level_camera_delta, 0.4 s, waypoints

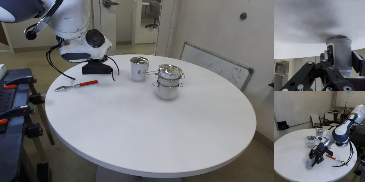R -217 358 887, -21 59 78, -97 -5 -23, 42. Camera 393, 3 52 86, 100 -6 0

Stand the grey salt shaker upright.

R520488507502499496460
